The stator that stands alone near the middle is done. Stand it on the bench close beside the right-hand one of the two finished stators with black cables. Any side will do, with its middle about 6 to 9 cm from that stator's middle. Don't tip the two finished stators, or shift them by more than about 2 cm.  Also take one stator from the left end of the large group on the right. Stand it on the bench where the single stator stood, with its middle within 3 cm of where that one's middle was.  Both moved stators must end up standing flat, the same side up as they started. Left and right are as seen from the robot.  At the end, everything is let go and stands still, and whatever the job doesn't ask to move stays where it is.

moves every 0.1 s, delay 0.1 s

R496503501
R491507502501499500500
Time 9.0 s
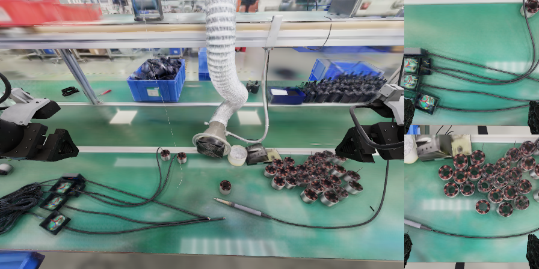C543 R591566307501587549600498500094 L410570309500589545600503495094

R480516504501498500500
R468521506504496500500
R456526509507496500493
R451529512510497500493
R447532517511498500492
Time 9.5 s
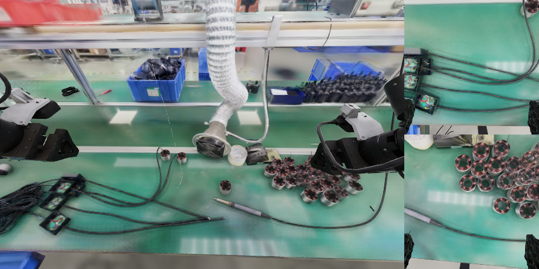C543 R581576307496589545600500509091 L410570309500589545600503495094

R446533521512499501495
R446532525513500502493
R445531526514500502495
R444531527514500503494
R442534528513500503500
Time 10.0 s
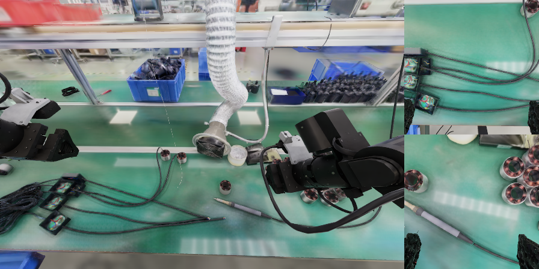C543 R554597310490587548597499523079 L410570309500589545600503495094

R444537528512500503494
R445538527512500504500
R453534525512500504494
R459532523512500505500
R469525521511500505500
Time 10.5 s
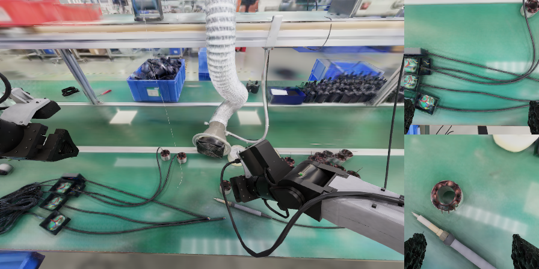C543 R533616315485585551595497531070 L410570309500589545600503495094

R475521518510500504500
R482513515509500504500
R487507513508501503500
R492502510506501502500
R495499508505502502500
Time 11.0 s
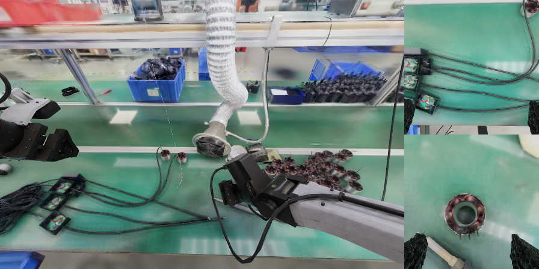C543 R526625318481581556594498534069 L410570309500589545600503495094

R497499505504502501500
R498500504503502500500
R499500503503502500500
R499500503503502500500
R499501502
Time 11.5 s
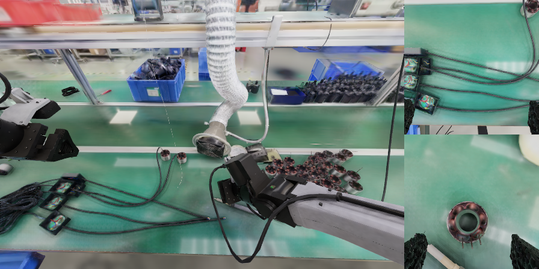C543 R525624319480579558594499534069 L410570309500589545600503495094

hold
hold
hold
hold
hold
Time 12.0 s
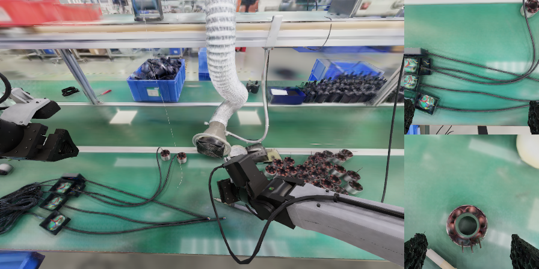C543 R525624320481578560595498532069 L410570309500589545600503495094

hold
R498505503
R497509506
R495518510
R493523514
R495525512
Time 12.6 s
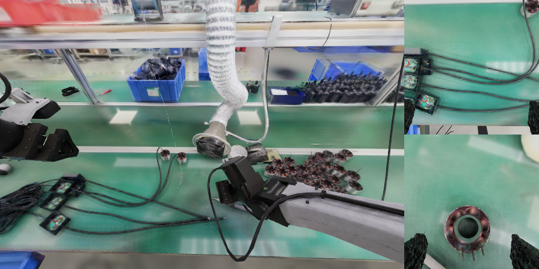C543 R524628321482579559595497532069 L410570309500589545600503495094

R497526509
R498518506
R498511507
R497502507502499502500
R498498506
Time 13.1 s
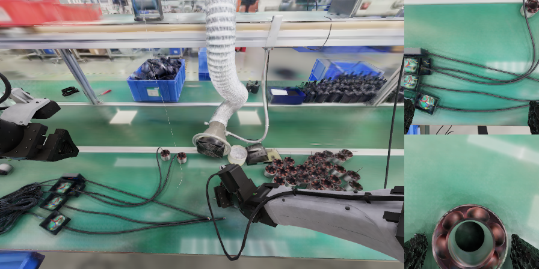C543 R524639322483580558595497532069 L410570309500589545600503495094

R499497504501499501460
R500498504500499501460
R500498503500499501460
R500498503500499501460
R499498502500499501460
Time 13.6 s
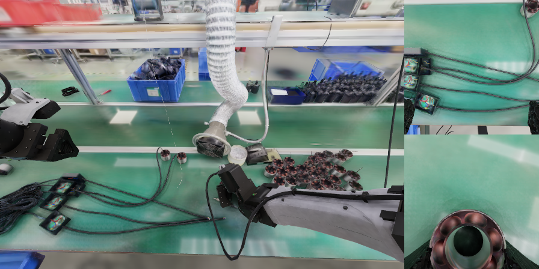C543 R523639323482579559595497532043 L410570309500589545600503495094

R498498502500499501460
R498498502
R498498502
R498498502
R499499502
R499499502
R499498502
R499498502
R499498502
R499481502
R499463502
R484449511500496501490
R469436520501491502490
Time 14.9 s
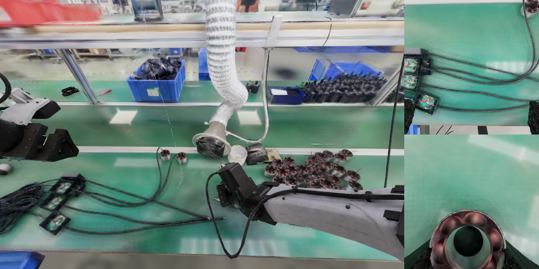C543 R523637323483580558594497533043 L410570309500589545600503495094

R449448532502486502490
R441470533501482500490
R438499529497480497490
R440514524494480495490
R445517519495480496490
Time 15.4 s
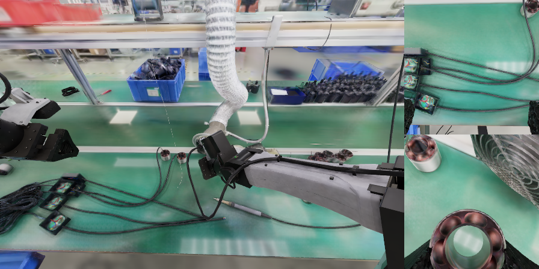C543 R503623340471576558589498546043 L410570309500589545600503495094

R447514516498481499490
R463519505499486500490
R476527497499491500490
R484525494499494500490
R485519496501496502490
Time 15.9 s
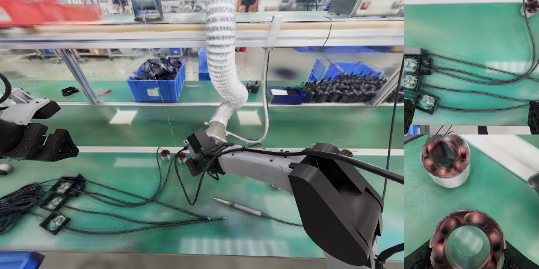C543 R491633347466580550581497559043 L410570309500589545600503495094

R487514496502497502490
R488511495502497502490
R488506496502497502490
R488502496502497502490
R488500496501497502490
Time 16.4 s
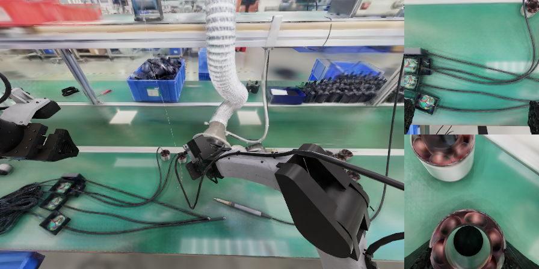C543 R490639347466580550580497560043 L410570309500589545600503495094

R489501495501498502490
R490501494
R489501494
R491502494
R494501496
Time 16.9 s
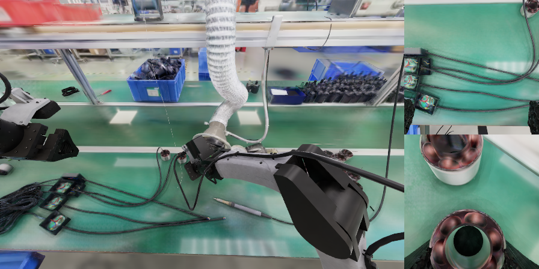C543 R489639347464579550579497561043 L410570309500589545600503495094

R498501499
hold
hold
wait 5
R501500501499500500521
R501500501500500500521
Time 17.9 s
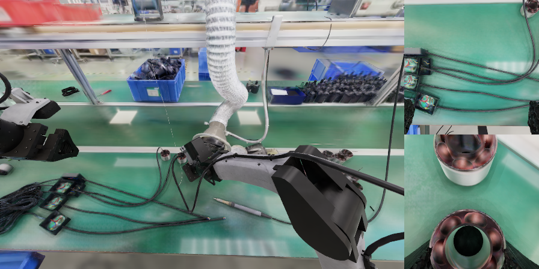C543 R487639346463578550578497562044 L410570309500589545600503495094

R501500500500500500519
hold
R502501499
R502502499
R506486493
R510469486
R518449479
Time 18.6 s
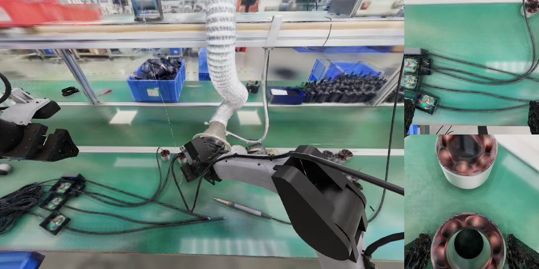C543 R487639346462578550578498562063 L410570309500589545600503495094

R524429474
R533425476500506501500
R542438476499512500500
R558465475495521498500
R572486478492528496500
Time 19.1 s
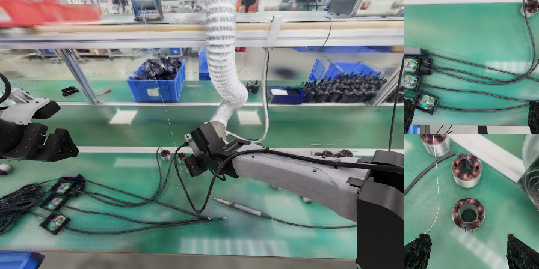C543 R494616339461575553580500559063 L410570309500589545600503495094

R583493482492534495500
R586490486494536495500
R585485486496537496500
R584483485497537496500
R584484483497537496500
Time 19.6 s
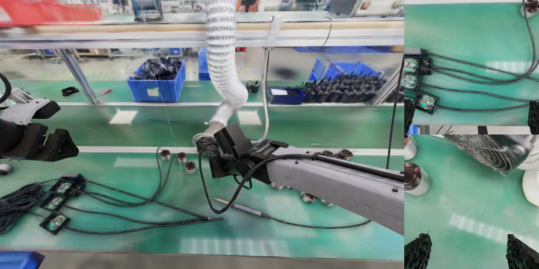C543 R517615333479581555595504531063 L410570309500589545600503495094

R585486482496537495500
R585488480495537494500
R585489478495537494500
R585490475494536494500
R585491473494535494500
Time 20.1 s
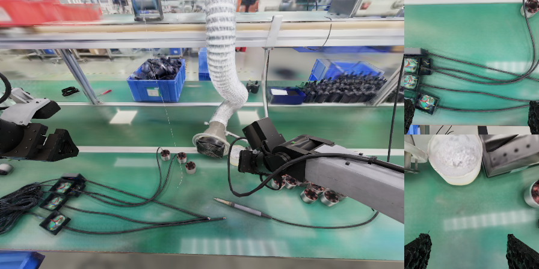C543 R548610329505583555598506483063 L410570309500589545600503495094

R579496475494534494500
R572502475493533494500
R556518481494525494500
R544531486495517494500
R529539491495509493500
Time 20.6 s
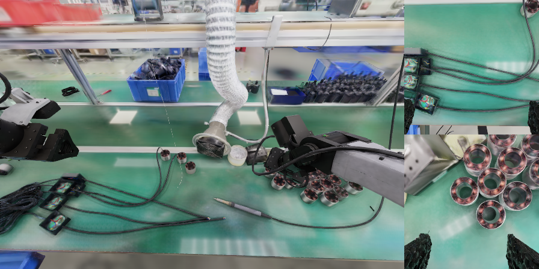C543 R572612324523586545585504448063 L410570309500589545600503495094

R518538501498505494500
R511528507501503495500
R510520508503503495500
R510511507503503495500
R511508504502503495500
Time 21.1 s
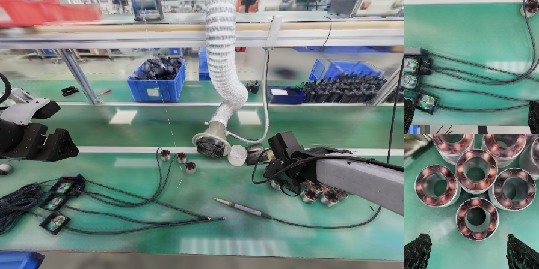C543 R575626324526588540583501445063 L410570309500589545600503495094

R512504501501503495500
R512502497500503495500
R512501496499503494500
R512501495499503494500
R512501494499503494500
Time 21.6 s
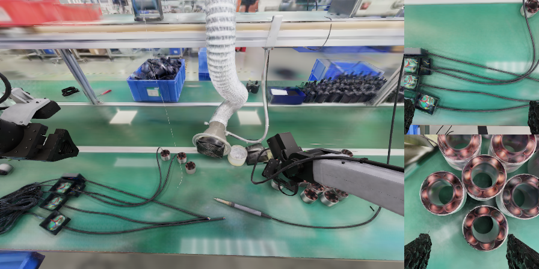C543 R575627326525587542583503445063 L410570309500589545600503495094

R512501494499502494500
R511500495499502495500
R508499497499502496500
R505498498
R503499498
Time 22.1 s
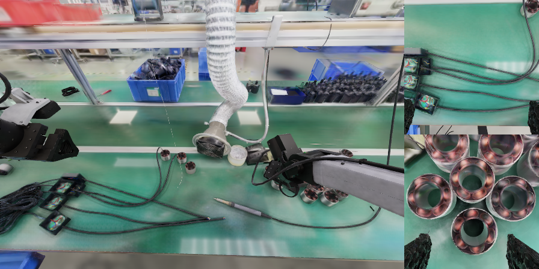C543 R577628325530586541582499443063 L410570309500589545600503495094

R501499498
R500500498
R500500498
R500500498
hold
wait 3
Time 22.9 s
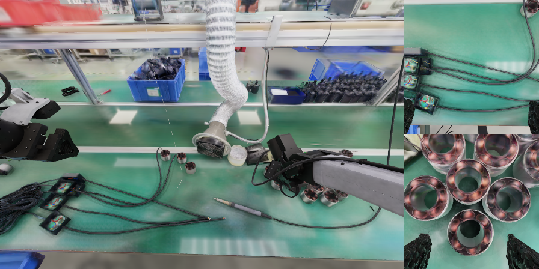C543 R578628325531586541582497442063 L410570309500589545600503495094

hold
R499499501
R499499501
R499503501
R500506502
R501515501
R501524501
R501531501
R499532502
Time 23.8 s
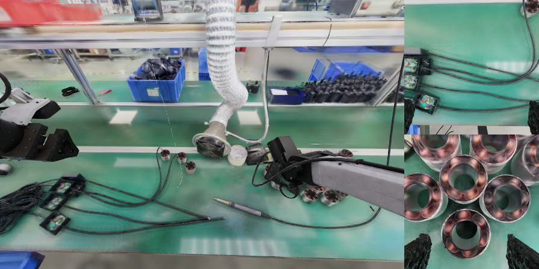C543 R579631324532586539581496442063 L410570309500589545600503495094

R498523504503499502500
R497516507504498502500
R497509507504498502500
R496507506503498502500
R496507503
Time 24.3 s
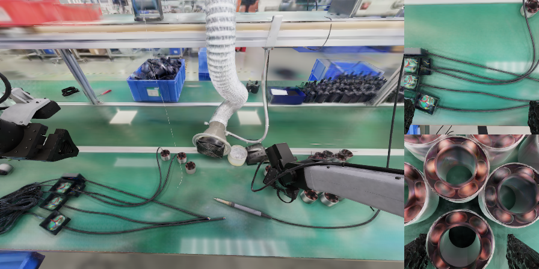C543 R579637324532586539581496442063 L410570309500589545600503495094

R497507502
R497508501501498501460
R497508501501498501460
R497507500500498501460
R498507499500499501460
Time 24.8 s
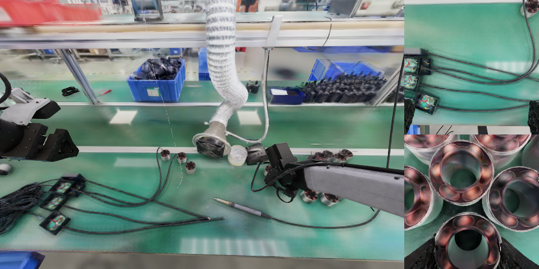C543 R579637325532586541581497442044 L410570309500589545600503495094

R498507499500499501460
R498507499500499501460
R498507499
R498507499
R498507499
R498507499
R498507499
R498507499
R498507499
R498507499
R496489497
R494472494
R480453491500498501490
R467434491501497501490
R443440497504495501490
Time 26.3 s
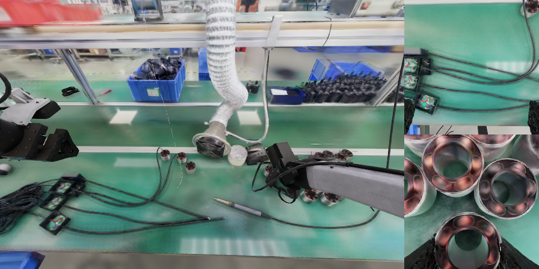C543 R577633322532587538582495442044 L410570309500589545600503495094

R430458496503495501490
R427481490500497499490
R430493489498499497490
R433498492499500496490
R435495495501500497490
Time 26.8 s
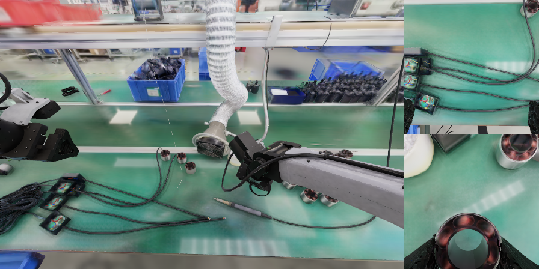C543 R546623323523587543588500453043 L410570309500589545600503495094

R445500497503501497490
R455507498503501497490
R476518498502502496490
R491525499502503496490
R499521502504503497490
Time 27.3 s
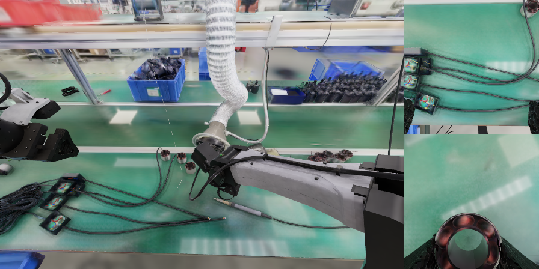C543 R526630322523588542590497457043 L410570309500589545600503495094

R500518503505502498490
R499514503505502499490
R498510503505501499490
R498504503505501499490
R498500503505501498490
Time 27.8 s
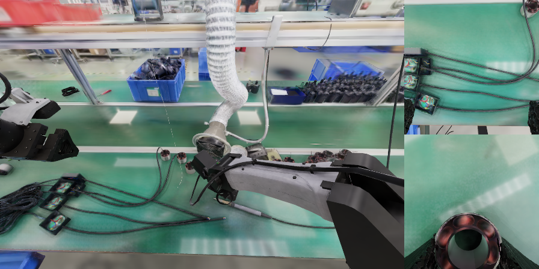C543 R526637321524588541589497455043 L410570309500589545600503495094

R499500503504501498490
R499500503504501498490
R499500502504500498490
R499500502504500498490
R499500501503500498490
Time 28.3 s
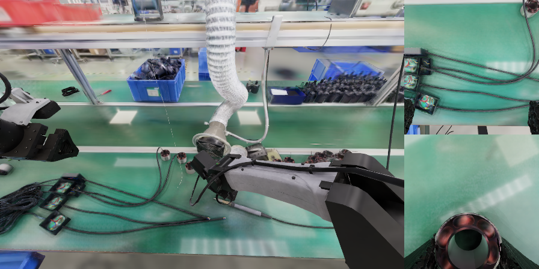C543 R526637322524587542589498455043 L410570309500589545600503495094

hold
hold
hold
hold
hold
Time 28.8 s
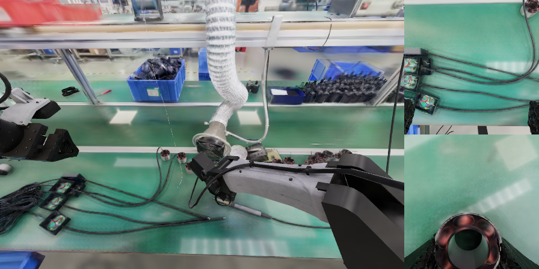C543 R526637322525586545589497455043 L410570309500589545600503495094

hold
R501499499499500500521
R501499499500500500521
R501499499500500500519
hold
